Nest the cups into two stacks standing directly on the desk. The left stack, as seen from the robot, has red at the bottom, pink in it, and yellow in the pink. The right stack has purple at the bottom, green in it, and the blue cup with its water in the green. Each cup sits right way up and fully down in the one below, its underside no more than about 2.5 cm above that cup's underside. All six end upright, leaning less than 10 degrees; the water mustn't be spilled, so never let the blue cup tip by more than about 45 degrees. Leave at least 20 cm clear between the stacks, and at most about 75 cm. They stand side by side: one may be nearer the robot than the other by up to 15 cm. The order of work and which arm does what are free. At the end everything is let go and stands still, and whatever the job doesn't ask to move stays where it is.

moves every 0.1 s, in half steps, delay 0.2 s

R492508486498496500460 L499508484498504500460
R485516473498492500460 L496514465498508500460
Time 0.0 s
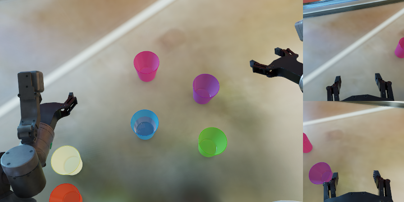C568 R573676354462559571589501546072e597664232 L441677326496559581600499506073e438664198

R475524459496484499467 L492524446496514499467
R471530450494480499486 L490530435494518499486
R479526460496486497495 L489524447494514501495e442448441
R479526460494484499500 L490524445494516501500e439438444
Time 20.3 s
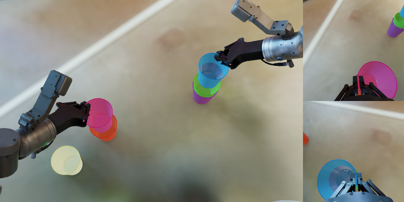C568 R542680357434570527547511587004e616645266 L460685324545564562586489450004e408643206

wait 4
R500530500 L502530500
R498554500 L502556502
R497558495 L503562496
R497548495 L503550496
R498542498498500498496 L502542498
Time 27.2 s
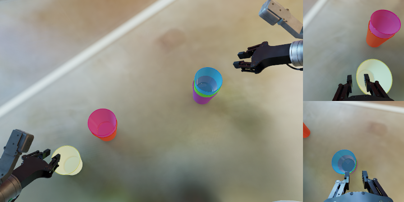C568 R556676352434570527548512587026e627638260 L435707297537570561590489458026e402625185

L503514507
L503514505
L502508502
hold
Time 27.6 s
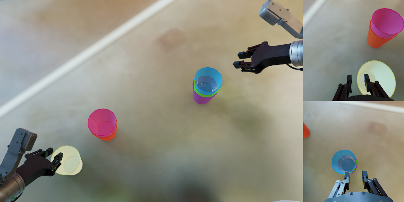C568 R556676352434570527548512587026e627638260 L435710298537570561590489458026e403627186

hold
hold
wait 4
L500500500500500500474
L500500500500500500474
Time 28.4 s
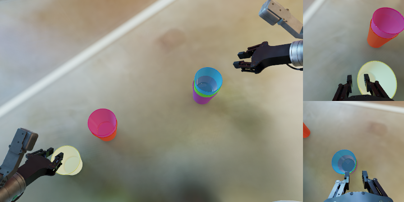C568 R556676352434570527548512587026e627638260 L435710298537570561590488458026e403628186

L500500500500500500485
hold
L500488500
L500476500
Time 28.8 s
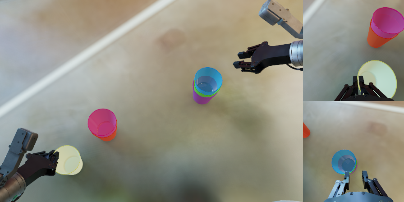C568 R556676352434570527548512587026e627638260 L435710298537570561590488458004e403627186

L503448507
L508426512
L523408529502504502497
L536402539502506502497
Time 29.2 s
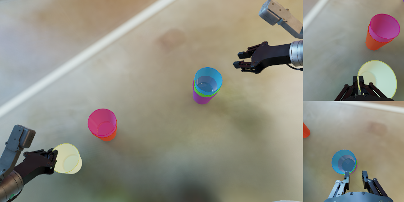C568 R556676352434570527548512587026e627638260 L436701299537570561590488459004e401624187

L543396553504508501497
L544398557504508501497
L546424557504508501497
L548448558506506501497
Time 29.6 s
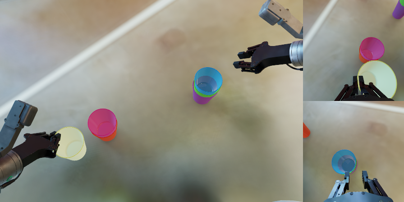C568 R556676352434570527548512587026e627638260 L444683307539571558588487455004e400624193

L543464553504504501497
L526476533
L521496528502502500497
L522512526
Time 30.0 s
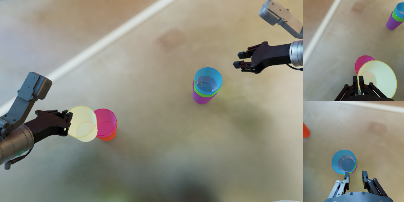C568 R556676352434570527548512587026e627638260 L453675316541570558587488452004e401632203

L524512525500502498497e505512529
L519508520e500502524
L511508516
L512504514
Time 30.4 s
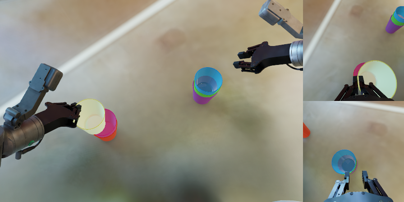C568 R556676352434570527548512587026e627638260 L456678320542571557586488451004e402635208

L508504512502502500497
L508504512
L510506510
L510506510e497496516
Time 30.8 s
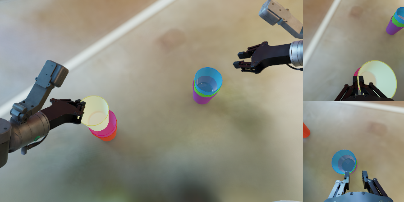C568 R556676352434570527548512587026e627638260 L458679323542570557586489450004e403636211

L505504507e494490513
L499500504
hold
hold
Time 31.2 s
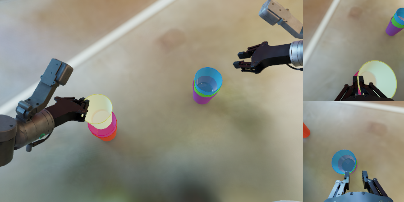C568 R556676352434570527548512587026e627638260 L460679324543570557586488450004e403636213

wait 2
L498530500
L498556500
L501560492
L503548494
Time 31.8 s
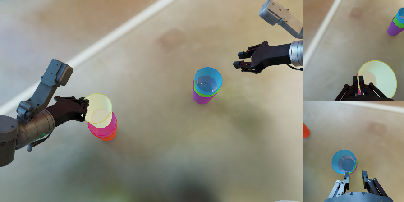C568 R556676352434570527548512587026e627638260 L459684324542570558586489450004e403636212

L503542496
L503536496498500502497
L503528496
L502522498
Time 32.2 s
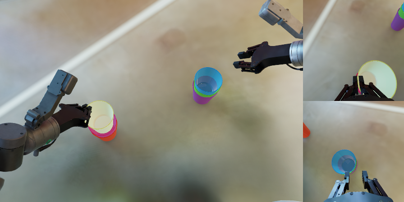C568 R556676352434570527548512587026e627638260 L460693324542570557586489450004e404638212

L502520498
L502518498
L502510498
L502510498
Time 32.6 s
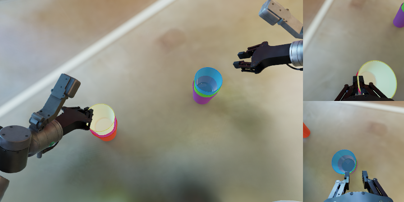C568 R556676352434570527548512587026e627638260 L460697324542571557586490450004e405639212

L502514498
L502516498
L502508498
hold
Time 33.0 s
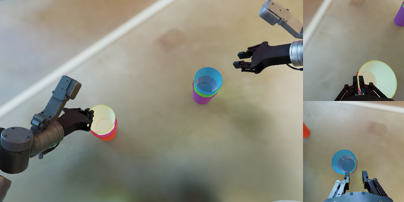C568 R556676352434570527548512587026e627638260 L460699324542571557586490450004e405640212

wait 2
L502500498500502500524
L502498500502502500525
L500484500502500500519
L498472500
